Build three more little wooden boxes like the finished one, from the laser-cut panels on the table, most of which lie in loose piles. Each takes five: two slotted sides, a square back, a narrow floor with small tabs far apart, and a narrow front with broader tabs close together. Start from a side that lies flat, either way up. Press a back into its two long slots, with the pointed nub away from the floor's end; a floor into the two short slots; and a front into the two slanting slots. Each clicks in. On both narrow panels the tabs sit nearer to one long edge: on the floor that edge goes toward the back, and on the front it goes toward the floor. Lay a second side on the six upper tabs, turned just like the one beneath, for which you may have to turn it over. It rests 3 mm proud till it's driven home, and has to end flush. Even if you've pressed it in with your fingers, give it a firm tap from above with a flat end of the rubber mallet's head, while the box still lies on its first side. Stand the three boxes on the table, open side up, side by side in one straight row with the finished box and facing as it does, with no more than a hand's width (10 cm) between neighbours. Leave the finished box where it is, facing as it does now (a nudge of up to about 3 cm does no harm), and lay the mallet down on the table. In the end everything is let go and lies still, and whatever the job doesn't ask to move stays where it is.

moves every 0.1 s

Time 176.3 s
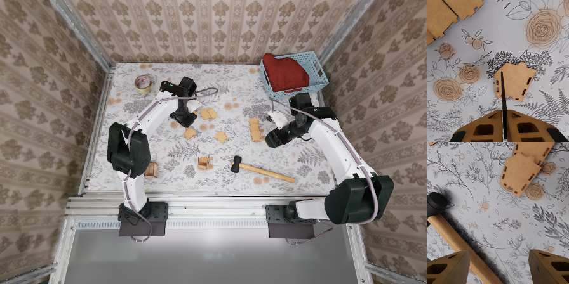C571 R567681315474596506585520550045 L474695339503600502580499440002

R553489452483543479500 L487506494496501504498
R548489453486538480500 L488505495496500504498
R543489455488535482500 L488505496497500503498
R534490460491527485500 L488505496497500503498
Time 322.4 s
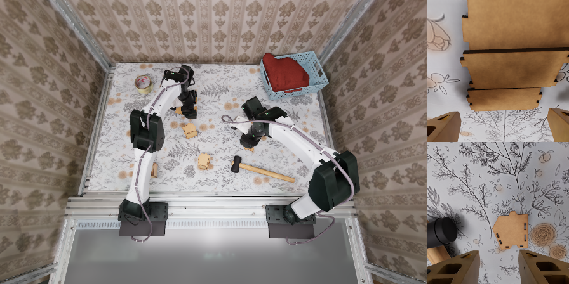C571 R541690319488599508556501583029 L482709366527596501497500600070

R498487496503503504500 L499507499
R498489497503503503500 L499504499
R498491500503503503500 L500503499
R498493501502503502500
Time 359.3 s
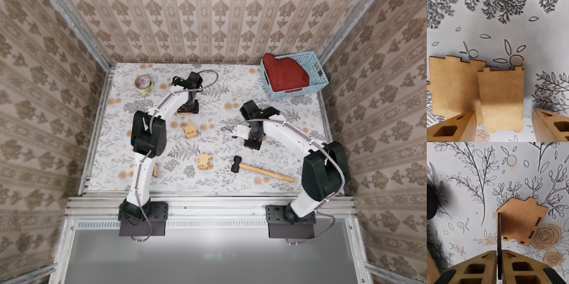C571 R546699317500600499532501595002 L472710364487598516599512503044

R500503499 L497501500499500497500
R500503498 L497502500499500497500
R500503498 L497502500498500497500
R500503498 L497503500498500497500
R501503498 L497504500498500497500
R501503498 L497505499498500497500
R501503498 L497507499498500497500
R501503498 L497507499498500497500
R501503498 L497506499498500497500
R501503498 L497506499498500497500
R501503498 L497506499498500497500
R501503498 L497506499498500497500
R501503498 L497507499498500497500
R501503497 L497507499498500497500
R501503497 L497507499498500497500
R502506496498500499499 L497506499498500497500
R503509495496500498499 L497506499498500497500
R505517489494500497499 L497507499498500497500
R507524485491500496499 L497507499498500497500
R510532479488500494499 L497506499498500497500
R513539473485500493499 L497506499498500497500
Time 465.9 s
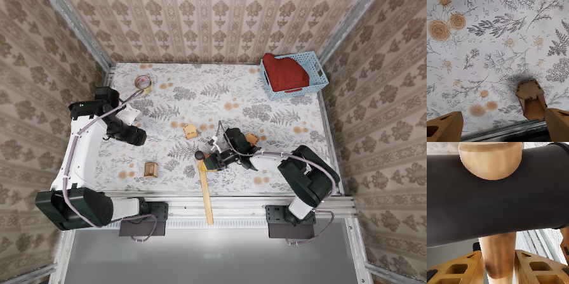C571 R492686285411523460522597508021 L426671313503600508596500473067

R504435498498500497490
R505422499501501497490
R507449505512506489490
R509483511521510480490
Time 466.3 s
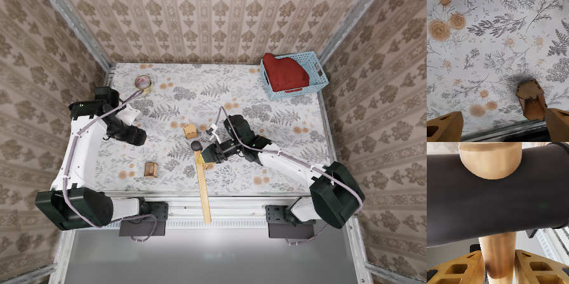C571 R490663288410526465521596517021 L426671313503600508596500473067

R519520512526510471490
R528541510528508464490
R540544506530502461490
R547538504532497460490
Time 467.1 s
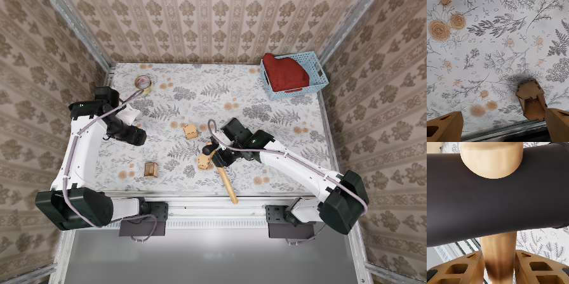C571 R509682294451587495566541564021 L426671313503600508596500473067

R574504495522475458490
R575499494519474458490
R577493494516472457490
R578489494514470457490
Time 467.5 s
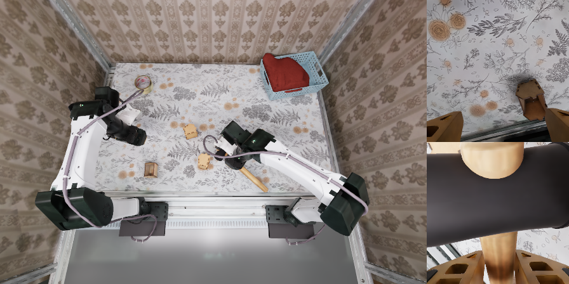C571 R525683295484599504555505584021 L426671313503600508596500473067

R570494496512472461490
R562500497510474465490
R547520497507482474490
R538541494503489480490
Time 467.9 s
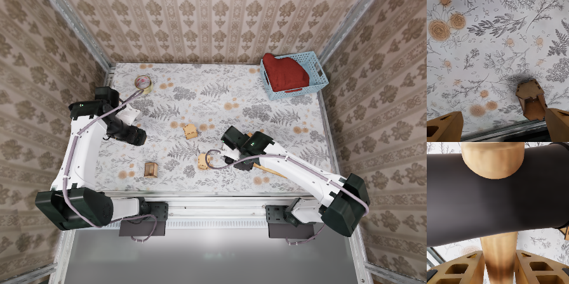C571 R536687295507599513533486593021 L426671313503600508596500473067

R529549493501494486490
R520547496502497490490
R515541498502498493490
R515536497502499493490
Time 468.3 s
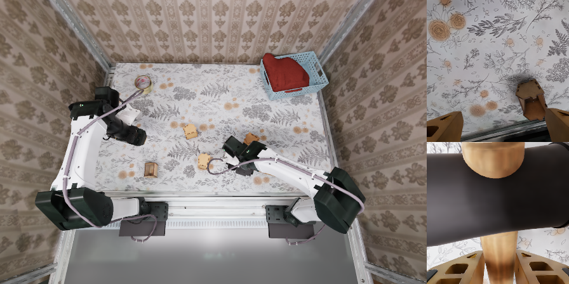C571 R540701294511598513529484594022 L426671313503600508596500473067

R517526496501499493490
R519522493500500492490
R520515492499500491490
R520511491498500491490
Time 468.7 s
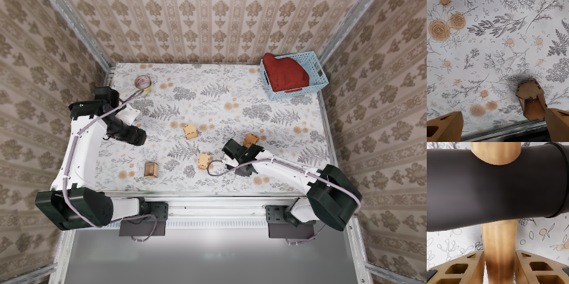C571 R539706295510598515528482594021 L426671313503600508596500473067

R520508491498500491490
R521507490497501491490
R521507489497501491490
R521507489497501491490
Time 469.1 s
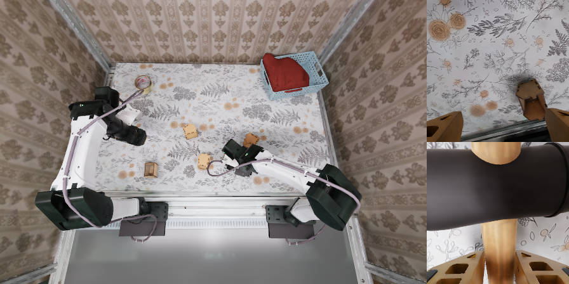C571 R540707294511598515528482594021 L426671313503600508596500473067

R519506491497500492490
R514502494498500493490
R512501495499500494490
R512500495499501494490
R513501495499501494514
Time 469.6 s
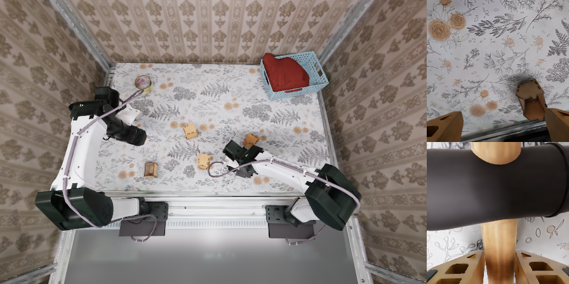C571 R541707293513598515528482594022 L426671313503600508596500473067

R513501495499500494511
R512501495499500494509
R509500495498501496500
R504500496
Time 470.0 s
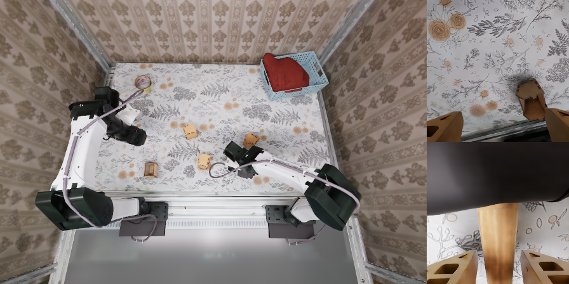C571 R544708293518597515527481594032 L426671313503600508596500473067

R502500497
hold
hold
R492491500
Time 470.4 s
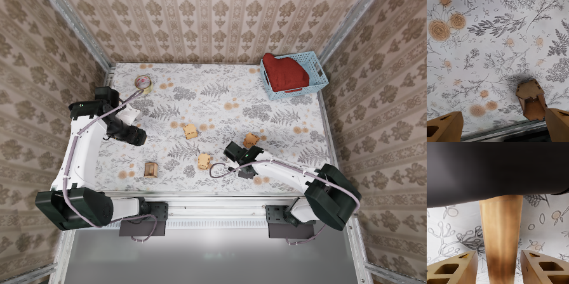C571 R545708292519597514527482594032 L426671313503600508596500473067

R486482500
R486463496499500500500
R489447492498500499500
R492444514493506498540
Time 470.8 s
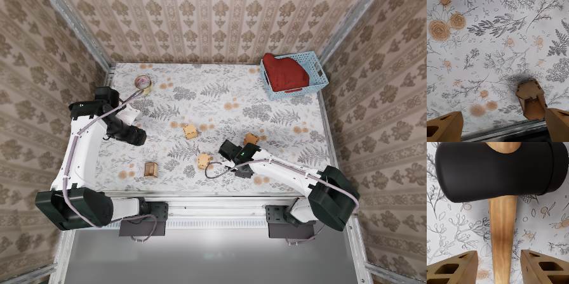C571 R540698292521597512526482595042 L426671313503600508596500473067

R493444537490512497540
R497459559486518498523
R508479563482519496500
R519495550480516497500
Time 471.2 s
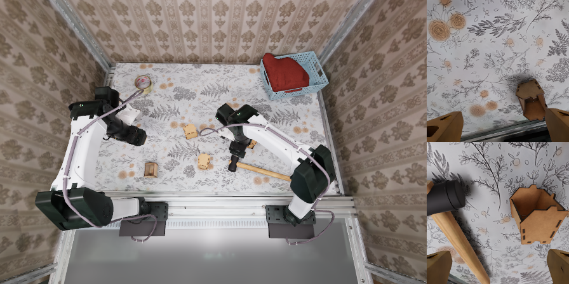C571 R538686315524597501546488588074 L426671313503600508596500473067

R521501540482513499500
R520506522485509501500
R515511512489506502500
R508508501492502503500
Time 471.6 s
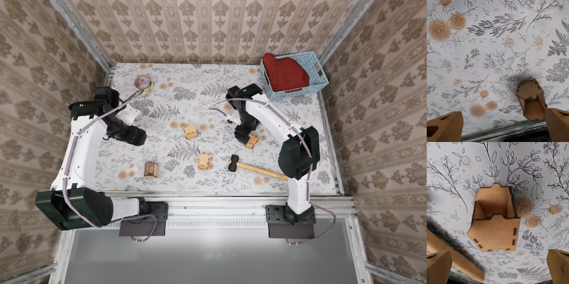C571 R546690325526596487557496582074 L426671313503600508596500473067

R501503499494500503500
R496499498496499504500
R496499498497498504500
R496499499497498504500
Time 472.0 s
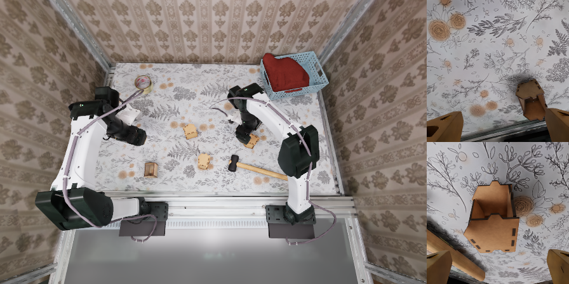C571 R546690325526595485557498582074 L426671313503600508596500473067

R496499499497499504500
R497499499498499503500
R497499500
hold
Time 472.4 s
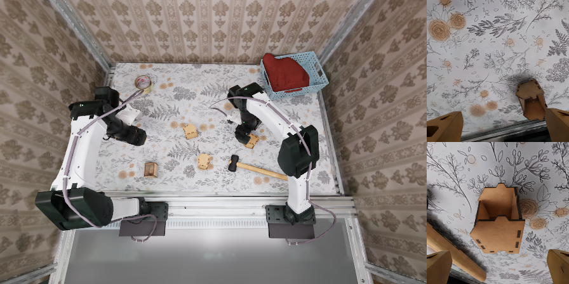C571 R545690325523596483556501583074 L426671313503600508596500473067

hold
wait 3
R501507500501500500500
R501514500502501500500
R501514500
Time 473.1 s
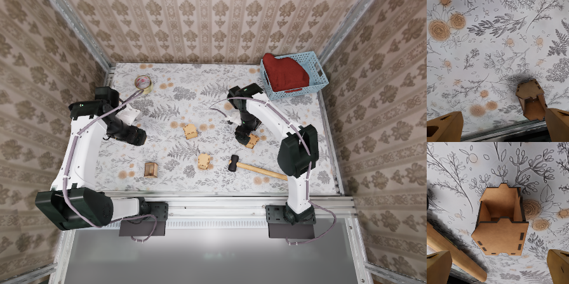C571 R545692324524595482556502583074 L426671313503600508596500473067

R501515501503501501500
R500513503505501501500
R501513502505501501500
R500509503505501502500
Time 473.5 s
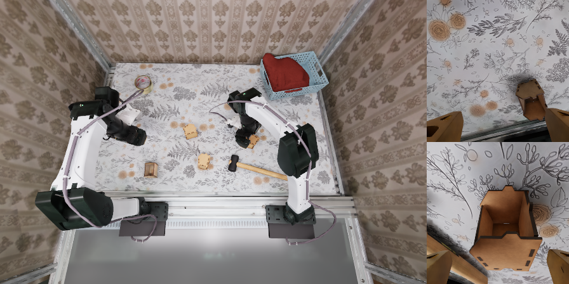C571 R546697322524595480556503583074 L426671313503600508596500473067

R500507505506501502500
R500505505506501502500
R501504504505501502500
R501503503505501502500
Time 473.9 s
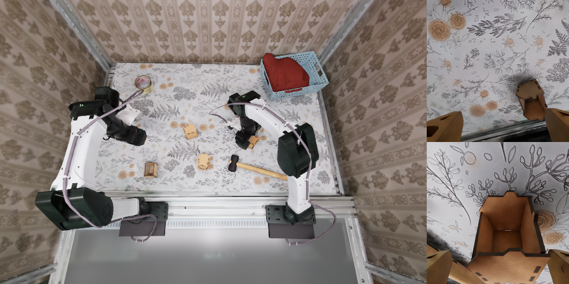C571 R546700322524595480556503583074 L426671313503600508596500473067

R501500504505501502500
R501498504505501502500
R500496505505501502500
R500496505505501502500
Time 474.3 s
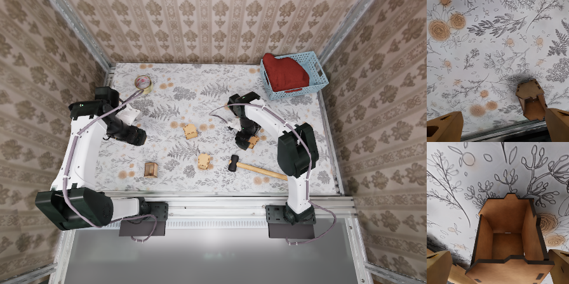C571 R546700322524595480556503583074 L426671313503600508596500473067

R500496505505501502500
R501496505505501502500
R501495504505501501500
R500493504504501501500
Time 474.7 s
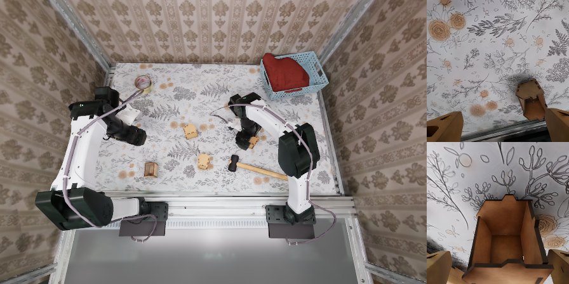C571 R547701322523595482556502583074 L426671313503600508596500473067

R499494504504500501500
R500496502
hold
hold
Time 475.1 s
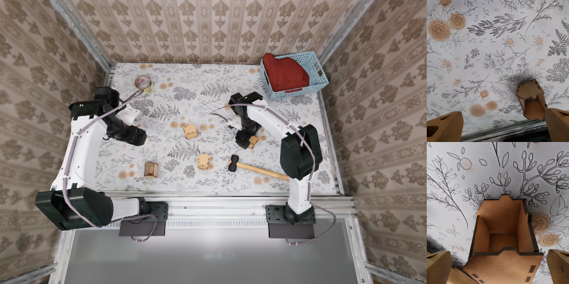C571 R546699323522596484556501583074 L426671313503600508596500473067

hold
hold
R500501499499500499468
R500501500499500499468
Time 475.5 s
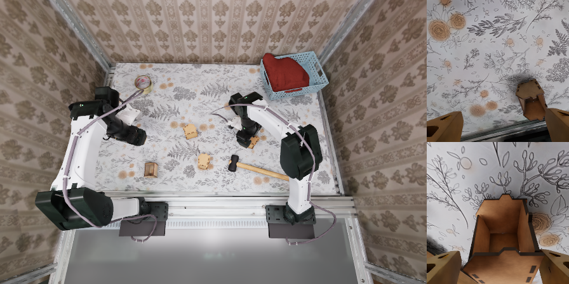C571 R546699323522596484556501583055 L426671313503600508596500473067

R500501500500500499484
R500501500500500499492
R500501500499500499492
R500501500500500500492
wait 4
R500494500
R500487500
R501467498
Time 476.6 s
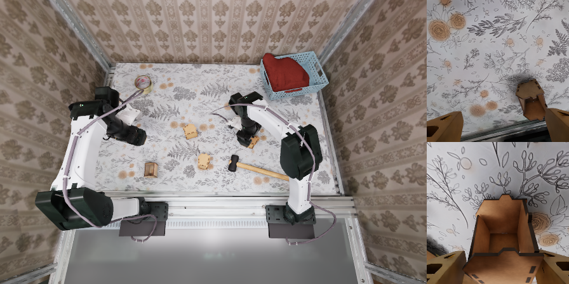C571 R546698323522596485556500583051 L426671313503600508596500473067

R502448496
R489449501501499513490
R476457504503497526490
R465480505502494538490
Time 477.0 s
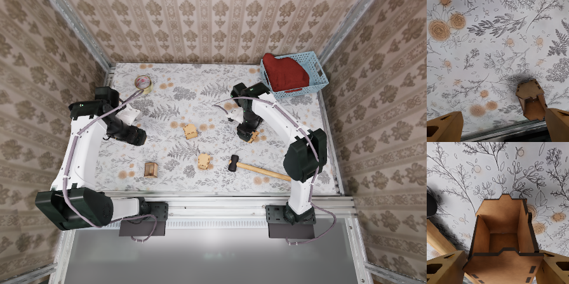C571 R543687326510599488556504583051 L426671313503600508596500473067

R458498509501490546490
R453510513504487551490
R450511516507484554490
R451501519514483556490
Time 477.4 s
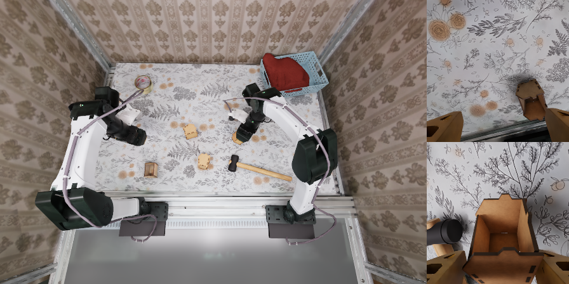C571 R535693326471594484545528585051 L426671313503600508596500473067

R452489521519482557490
R458477519525482557490
R463471518528481557490
R471469511531481555490
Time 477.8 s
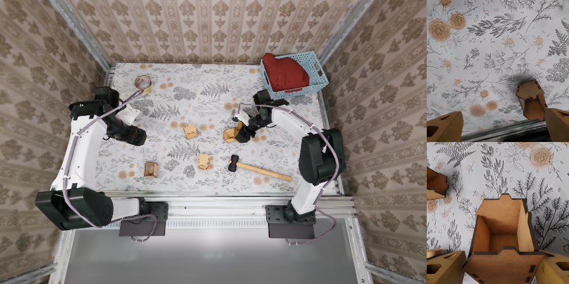C571 R528696328432573489521533592051 L426671313503600508596500473067

R478465507533481554490
R486465503535483550490
R492465501536484547490
R494484500529488535490
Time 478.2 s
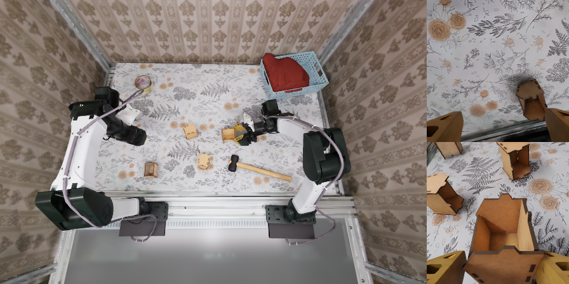C571 R526695326410543493501518598051 L426671313503600508596500473067

R495503501521491525490
R495516501514493516490
R496526499509495512490
R498521498506496509490
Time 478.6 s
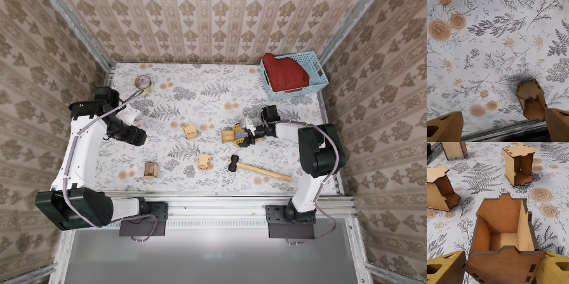C571 R526701326406534493496508600051 L426671313503600508596500473067

R498513498505496509490
R498505500505497508490
R498504499504497506490
R499503498503498505490
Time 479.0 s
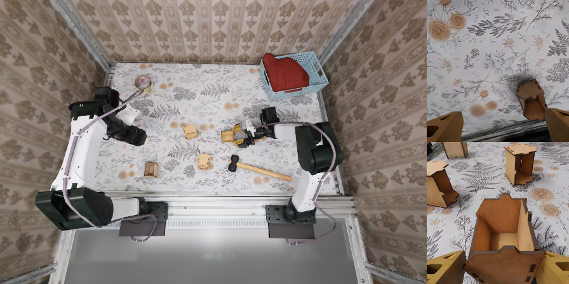C571 R525702327405531493494504600051 L426671313503600508596500473067

R499503497502498505490
R499503497501498505490
R499503497501498505490
R499502497500498504490
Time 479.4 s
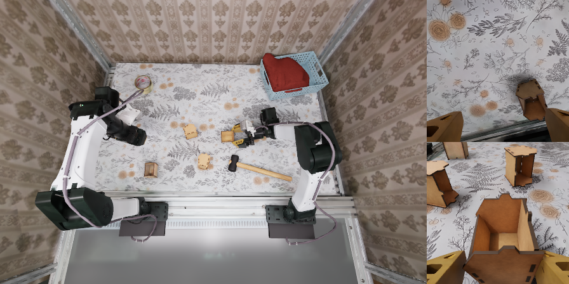C571 R525703327405529493493503600051 L426671313503600508596500473067

R500502497500498503490
R500501497
R500501498
hold
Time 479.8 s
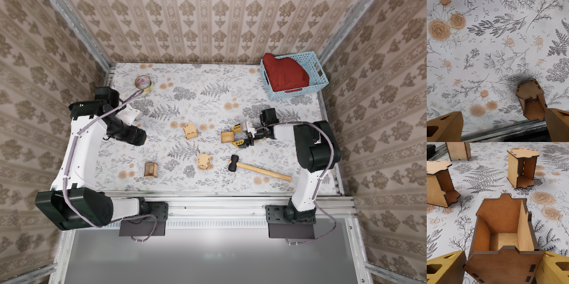C571 R525703326404527492492501600051 L426671313503600508596500473067

hold
hold
hold
R500500500499501499515 L512500514497510502507
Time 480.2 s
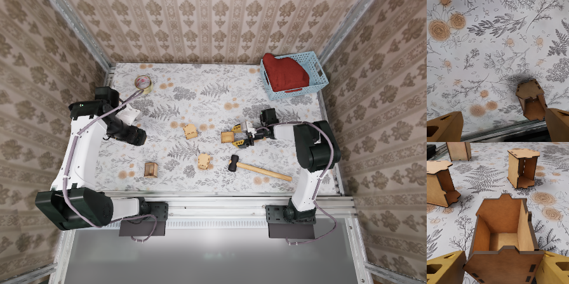C571 R525703326404527492492501600052 L426671314502600508596500473068

R500500500499501499515 L525500527493519504507
R500500500499500499511 L544504542490529507500
L556509546489534508500
R506498501 L562516538488535509500
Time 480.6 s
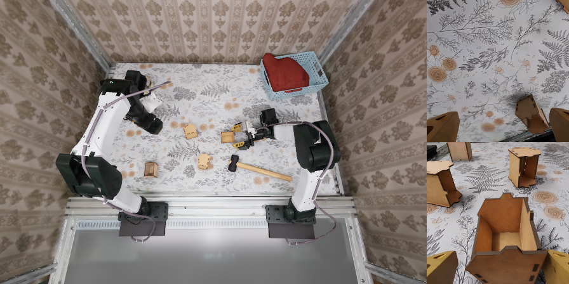C571 R525703326404527491492503600065 L442674329498600500584502446073

R512495502 L563520530488535510500
R529488504500504495500 L563525518488533511500
R542481503498507491500 L562528511488532511500
R555465498497514484500 L553528502489528510500
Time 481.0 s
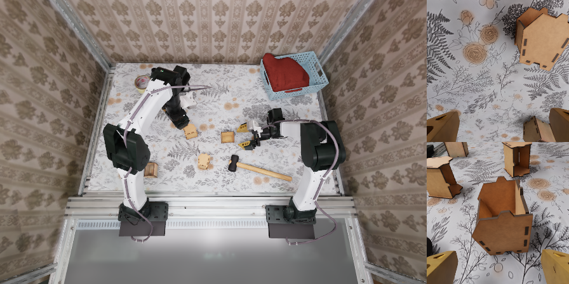C571 R535703327405531496499509600065 L466682339489599494560502420073

R560448494498519478500 L545527498491524510500
R561440485499525474500 L531523493492518509500
R560448476496531473500 L523520493493515507500
R553468472491533477500 L510513492494509506500
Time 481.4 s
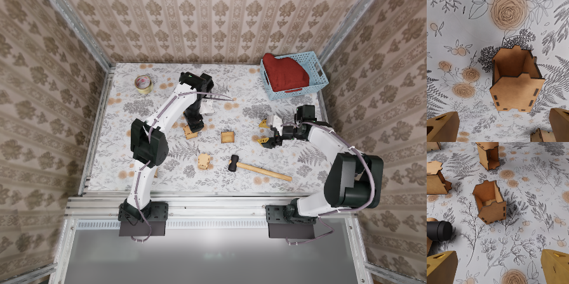C571 R554683324416551521526502597065 L479690339482598493544501410073

R548481475491534481500 L501507494495506504500
R539491480492530486500 L496503494496503504500
R532494483495527489500 L496502495497502503500
R521496491497518492500 L496502495497502503500
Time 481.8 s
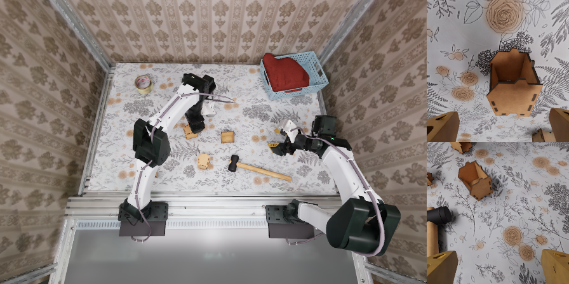C571 R564678317432563539552503586065 L479691339481598492542501409073

R513497497499511495500 L497502495497502503500
R508499501500506496500 L497502495497502503500
R506499502501505497500 L498502496497501502500
R505498501501504497500 L500502497
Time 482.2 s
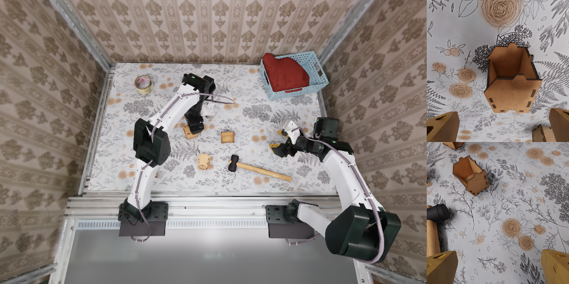C571 R566678316435565540556505583065 L478691338478597490541500409073

R505498501502503497500
R504496502503502497500
R503496502503501498500
R502497502
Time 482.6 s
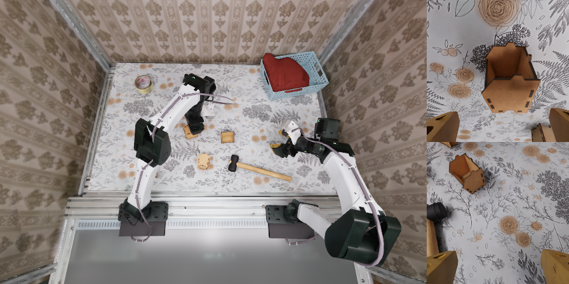C571 R567678316438566542558503581065 L478691337478597490540499409073

R501499502
hold
hold
R500499502
R500499502
